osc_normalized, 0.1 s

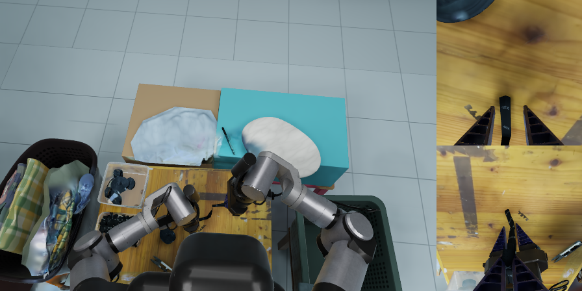R 340 -33 190, -2 24 -97, -100 -9 0, 8. L 322 83 15, 4 -8 -100, 94 34 1, 31. Camera 45 -21 1286, 42 2 -91, 6 -100 0

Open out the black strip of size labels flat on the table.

[0.000, 0.000, 0.000, 0.000, 0.000, 0.000, 1.00, 0.000, 0.000, -0.002, 0.000, 0.000, 0.000, 0.38]
